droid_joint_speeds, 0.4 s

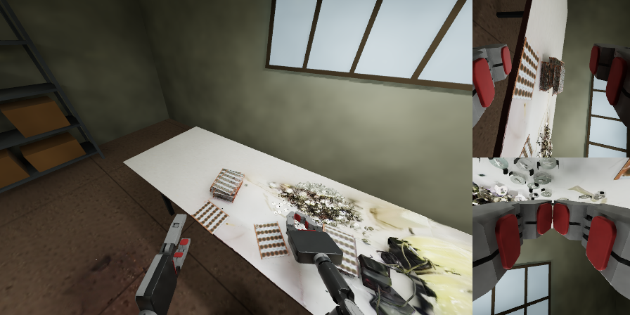R joints -126 110 -130 105 -86 -39 60, 511 -274 40, 89 -4 -46, 6 100 3, 10. L joints -32 -100 149 -125 -65 -37 21, 411 208 95, 97 -4 -25, 25 -3 97, 106. Torso joints 59. Base. Camera 77 -1 713, 79 0 -61, 0 -100 0

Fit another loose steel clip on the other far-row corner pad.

[-0.04, 0.06, 0.00, 0.02, -0.06, -0.09, 0.01, 0.90, 0.00, 0.00, 0.00, 0.00, 0.00, 0.00, 0.00, 0.00, 0.000, 0.000, 0.000, 0.000]
